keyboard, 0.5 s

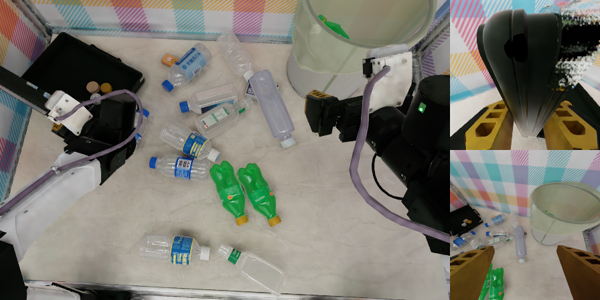R 193 415 232, -21 50 84, 97 0 24, 93. L -360 597 266, -85 26 47, 48 0 88, 32. Camera 753, 0 95 30, 100 0 0

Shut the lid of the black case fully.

L> d6 s31 i1 q2 x6
